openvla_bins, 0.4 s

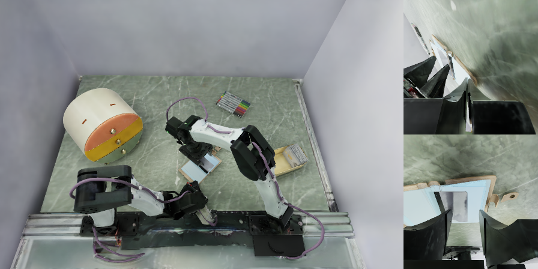R 12 97 1019, 15 35 92, 64 -75 18, 44. L -21 199 971, 49 -17 85, -44 79 42, 0. Camera 948, 4 -52 -85

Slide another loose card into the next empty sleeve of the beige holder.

125 127 121 122 124 130 144 128 128 128 128 128 127 0
